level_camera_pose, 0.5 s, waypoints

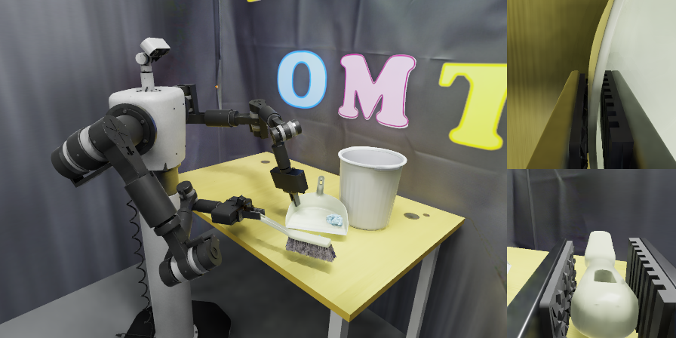R 18 499 937, 87 -12 -49, -49 -1 -87, 22. L 164 545 1118, 31 95 6, 63 -16 -76, 6. Camera 627, 0 34 94, 100 0 0
R505625484587488451451499413022 L541636529531595506563484424006

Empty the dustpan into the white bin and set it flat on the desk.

R506629485587493451451500413000 L540641528532594506562484423000
